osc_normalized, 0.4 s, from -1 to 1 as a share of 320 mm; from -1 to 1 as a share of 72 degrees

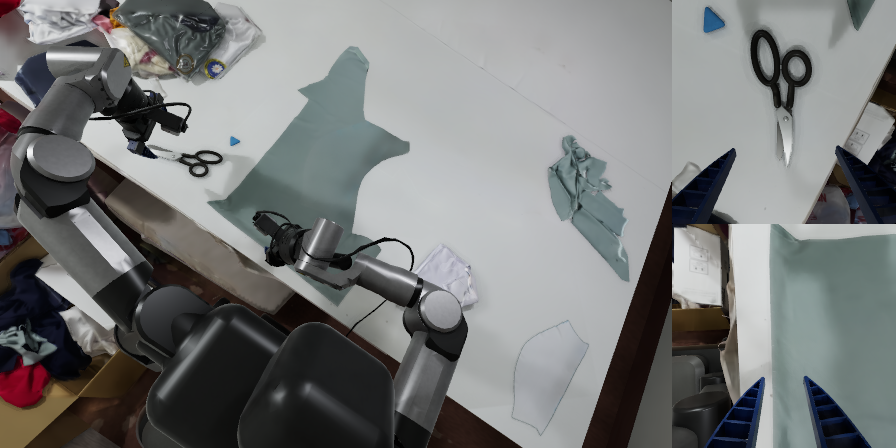R 257 182 72, -1 42 -91, 100 -6 -4, 39. L 308 594 121, 5 -13 -99, -93 -36 0, 101. Camera 124 84 1019, 29 -2 -96, 54 -82 18

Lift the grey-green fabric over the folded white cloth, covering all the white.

[-0.048, 0.045, -0.013, -0.007, -0.015, 0.013, 0.23, 0.000, 0.000, 0.000, 0.000, 0.000, 0.000, -0.99]
